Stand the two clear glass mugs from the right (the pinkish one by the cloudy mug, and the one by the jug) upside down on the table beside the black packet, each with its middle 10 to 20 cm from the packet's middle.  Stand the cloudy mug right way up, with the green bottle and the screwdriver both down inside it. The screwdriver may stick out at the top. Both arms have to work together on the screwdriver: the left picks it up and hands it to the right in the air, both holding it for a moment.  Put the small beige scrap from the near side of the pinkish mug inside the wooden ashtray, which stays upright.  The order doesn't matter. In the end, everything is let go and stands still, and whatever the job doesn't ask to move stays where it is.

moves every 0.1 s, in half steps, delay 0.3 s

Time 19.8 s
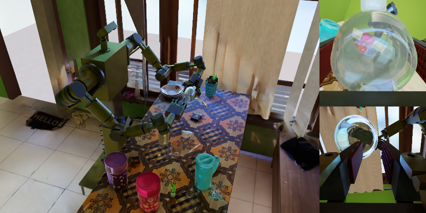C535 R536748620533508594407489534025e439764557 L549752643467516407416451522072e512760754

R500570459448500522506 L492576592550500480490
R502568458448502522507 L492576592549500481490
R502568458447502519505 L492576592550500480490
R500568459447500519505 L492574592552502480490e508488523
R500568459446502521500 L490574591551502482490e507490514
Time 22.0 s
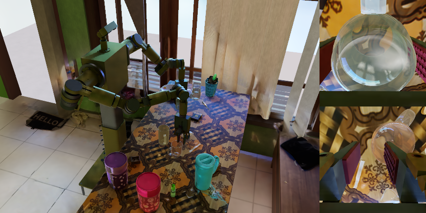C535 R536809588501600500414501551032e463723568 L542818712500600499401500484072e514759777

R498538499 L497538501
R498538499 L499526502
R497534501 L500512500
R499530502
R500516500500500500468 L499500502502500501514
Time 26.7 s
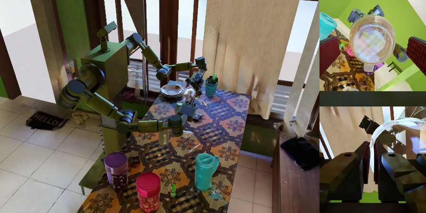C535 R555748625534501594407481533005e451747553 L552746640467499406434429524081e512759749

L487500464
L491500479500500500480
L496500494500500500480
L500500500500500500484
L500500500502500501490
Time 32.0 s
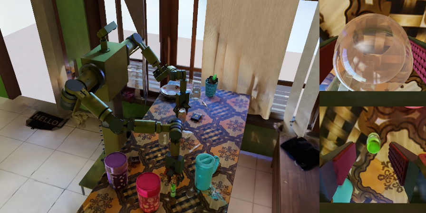C535 R521814508501600501414500551043e447725527 L542823676500600499413499451072e515756743

R497520501499500502466 L496512498501500503514
R497506501500500500466 L500502500502500501512
R500500500500500500474 L502500501500500500511
R501502498500500500491 L500500500500500500506
R500500500500500500491
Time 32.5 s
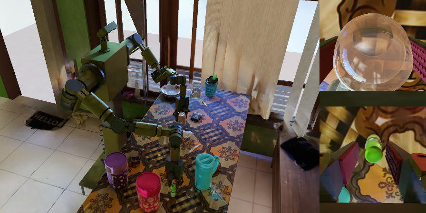C535 R521821508501600501414500551020e448727529 L542829676499600500413500451077e512759743

R500500500500500500491
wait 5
R500478500 L500476500
R500454500 L500452500
R497444527498506499490 L503428499
R494442552499514497490 L503414499
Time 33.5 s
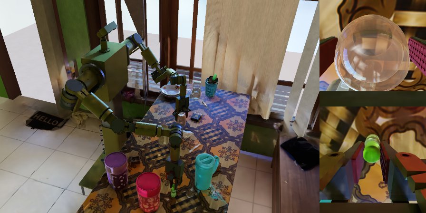C535 R520820508500600501414500551020e447728528 L542827677499600501413500451081e513758742

R488456580500520496490 L513424510498502499500
R487466603500524496490 L525440523
R486470611502524496490 L542466546500504500489
R486470611502526496490 L555484560500506500489
R486470611502526496490e510544543 L567504578500504500478
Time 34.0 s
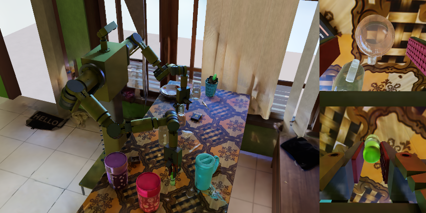C535 R518806524502600500423502564020e443733525 L544809679499600500412499452081e517752743

R487470614502526496490e516542554 L576516588500504500488
R488470618502526496490 L579522591500506500483
R486468616502524496490 L581524592500506500490
R486468616503526497490 L580522594501504498480
R486468616503526497490 L578520593501504498489
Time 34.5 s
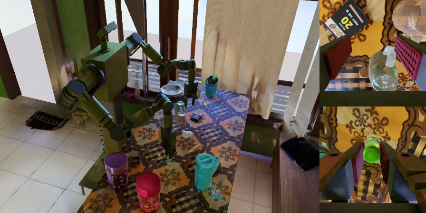C535 R514798554505600499444503583020e446743535 L562810699499600500409499458054e522747756

R486466616502526494490 L578522593500506500493
R486466616502526494490e523512585 L578522593502506501500
R486468616503524497490 L578522593502504501500
R488468618503524497490 L577520591500504500500
R486468618504526495490 L561516571500504500500
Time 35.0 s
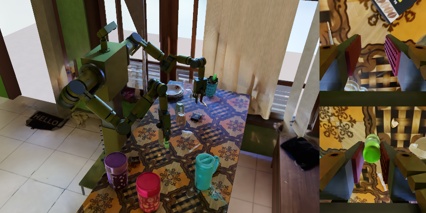C535 R510789583509600499468503595020e452746553 L583816723499600500406500465032e525742767

R486466618504526495490e519476569 L543510553
R485468613503526497490e520466562 L522504524
R486468607502524496490 L506500507
R490500570501514498490
R497528527e502496486
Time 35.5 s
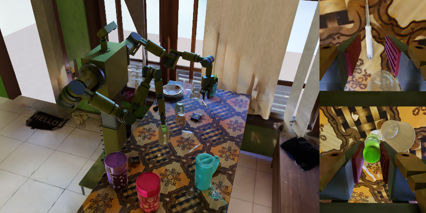C535 R506781613511599500494501600020e456744572 L596821739499600500406499467032e527734769

R499524508e501498477
R500506496
hold
hold
R504518502 L502516501
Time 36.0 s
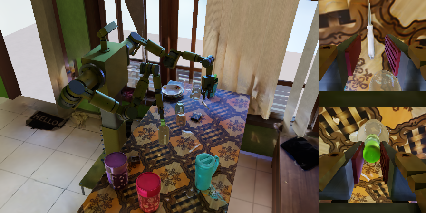C535 R505783623512599500500500600020e458741575 L597820739499600500406500467032e528734768

R506536500 L502530501
R507548499 L501540503
R507556499e491520479 L502548505
R505558498e489522480 L503546503
R506556496 L501544503500498500500
R507556499 L499532502
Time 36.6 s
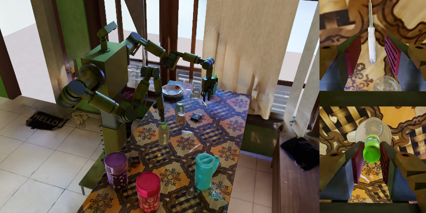C535 R507792623513599500500500600020e457744574 L598828739500600499406500467032e527735767

R505556498 L499524502
R505556498 L500520500
R504556500 L500518500
R504552500e478536510 L500508500
R503548499e477538514
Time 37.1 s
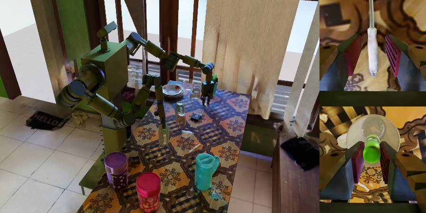C535 R509808623513599500500500600020e453751572 L598837740499600499406499466032e527736763

R498536504
R498526499
R500514500500500500514 L500500500500500500474
R500504500500500500510 L500500500500500500474
R500500500500500500508 L500502500500500500482
